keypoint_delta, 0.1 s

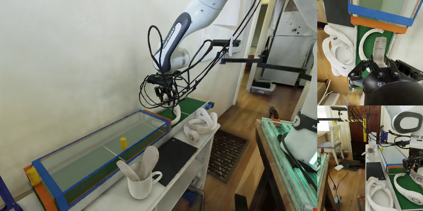R 44 370 847, 3 100 7, -88 -1 48, 44. Camera 514, 0 42 91, 100 0 0

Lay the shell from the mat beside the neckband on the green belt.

R484550519467500518537501478
